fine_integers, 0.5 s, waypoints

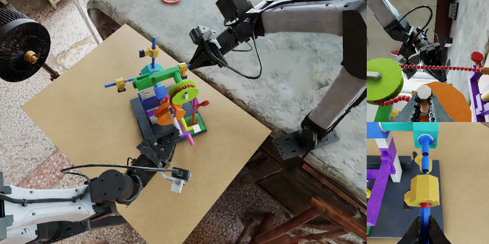R 299 -128 139, -6 87 -48, 100 6 -1, 8. L 98 -11 182, 53 -85 3, -2 -5 -100, 10. Camera -83 15 709, 36 -10 -93, -32 -95 -2
29886,-12750,13914,-15157,-16038,-8835,775,9805,-1108,18208,-5796,18731,-19514,987

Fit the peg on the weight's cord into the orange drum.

29808,-12741,12818,-15426,-16070,-8626,486,9792,-1116,18376,-5755,18574,-19662,0
